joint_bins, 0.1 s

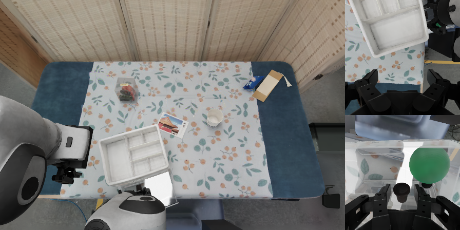R joints 85 5 -24 -151 -32 155 -148, 230 120 98, 25 -7 -96, -21 97 -13, 41. L joints 0 -41 -1 -154 1 113 46, 327 253 319, 0 3 -100, -100 2 0, 85. Camera 230 -19 864, 38 0 -92, -1 -100 -1

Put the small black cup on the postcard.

128 129 128 129 129 128 128 111 128 128 128 128 128 128 128 255
